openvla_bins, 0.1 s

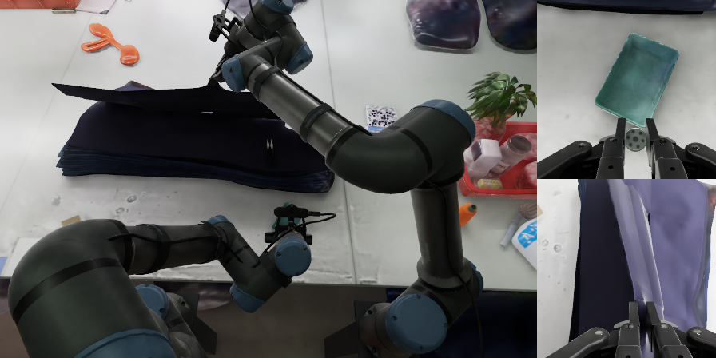R -164 -296 981, -62 41 67, 12 -80 59, 9. L 56 164 977, 1 1 100, 100 5 -1, 18. Camera 1009, 1 -51 -86

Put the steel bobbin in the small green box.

128 128 128 128 128 128 0 128 125 131 128 128 128 0
